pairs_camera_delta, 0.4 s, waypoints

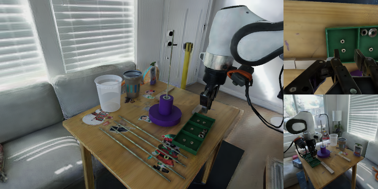R 249 53 638, -2 87 49, -65 37 -67, 32. Camera 424, 2 -88 -48

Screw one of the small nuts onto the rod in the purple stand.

position x=+1 y=+30 z=+14 rotation rx=-0.3 ry=+4.4 rz=+3.0 grip=-1
